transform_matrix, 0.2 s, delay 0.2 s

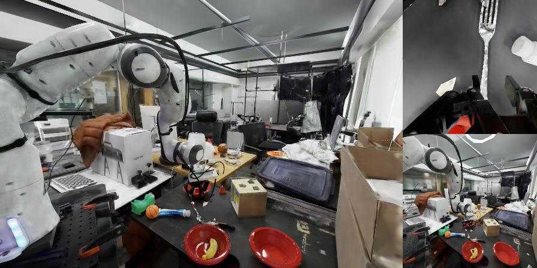R 582 75 81, -1 0 -100, -96 29 1, 36. Camera 169 -563 574, 56 80 -20, 82 -57 0
matrix: -0.290 -0.957 -0.005 0.582 -0.957 0.290 0.001 0.075 0.000 0.005 -1.000 0.081; gripper: 0.036

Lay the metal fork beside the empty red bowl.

matrix: -0.285 -0.958 -0.004 0.581 -0.958 0.285 0.000 0.074 0.001 0.004 -1.000 0.055; gripper: 0.030
